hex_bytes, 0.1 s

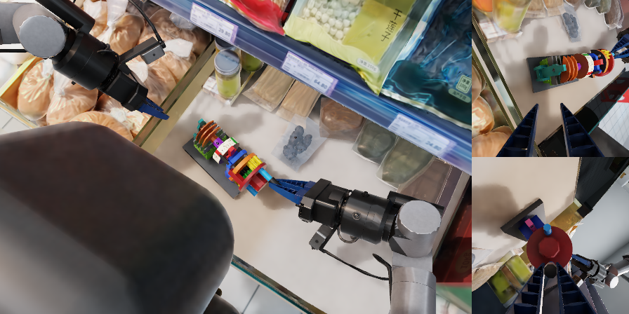R 88 761 204, -83 37 41, -55 -62 -56, 15. L -163 719 352, 60 79 -13, 49 -50 -72, 30. Camera 886, 0 94 33, 100 0 0

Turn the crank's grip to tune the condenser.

81F7B5810800800800FFF800800800800800800B56
